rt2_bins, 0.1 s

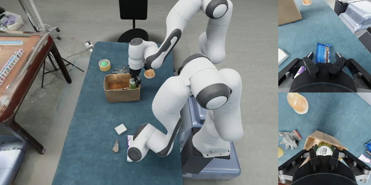R 473 -76 140, 5 4 -100, -53 85 1, 55. L 345 261 23, -16 -62 -77, -97 25 0, 82. Camera 344 744 1101, 7 -60 -79, -99 -12 0

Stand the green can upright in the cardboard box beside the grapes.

0 128 128 128 128 128 128 210 128 128 128 128 128 128 7
